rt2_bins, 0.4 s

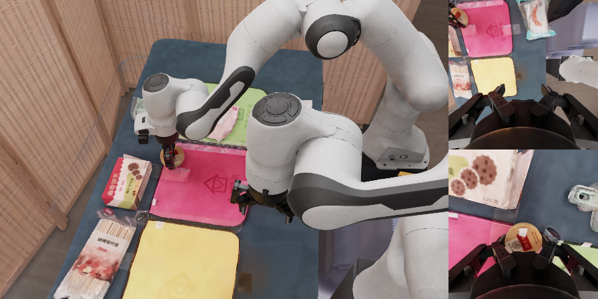R 666 -44 15, 0 0 -100, 29 -96 0, 75. L 325 245 297, -2 -1 -100, -100 1 2, 85. Camera 310 639 1036, 15 -58 -80, -97 -23 -1

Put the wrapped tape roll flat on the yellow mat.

0 112 152 150 128 127 141 149 114 153 128 128 128 128 0
